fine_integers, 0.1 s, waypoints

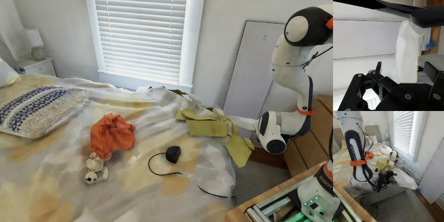R 438 -215 80, 66 -66 -36, -25 26 -93, 88. Camera -68 646 712, 75 -35 -56, -40 -91 4
43845,-21515,7993,-8650,21163,-14381,8810

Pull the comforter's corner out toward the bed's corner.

43824,-20604,9319,-7469,20316,-13282,8796
